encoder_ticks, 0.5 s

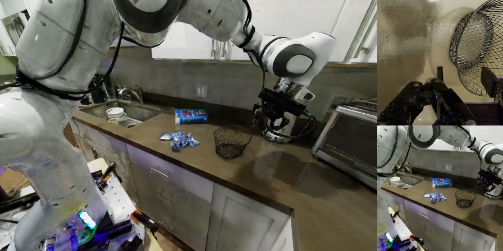R joints -20 38 -11 -77 21 104 -40, 633 -268 175, -2 29 -96, -7 95 29, 52. Camera 49 -421 448, 63 63 -45, 71 -70 1
1817,2478,1927,1175,2293,3229,1594,52

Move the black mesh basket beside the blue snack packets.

1824,2472,1922,1164,2291,3234,1596,52
